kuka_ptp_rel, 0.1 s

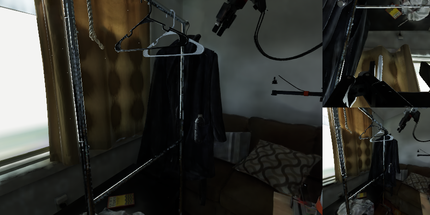R joints -7 -25 -13 -88 6 95 -21, 435 -153 1035, 55 1 -83, -2 100 0, 71. Camera 185 595 838, 59 -78 -19, -80 -60 -1

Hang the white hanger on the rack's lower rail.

PTP_REL {A1 -0.11, A2 0.31, A3 -0.17, A4 0.44, A5 -0.16, A6 -0.24, A7 -0.09}
GRIP(70.1)
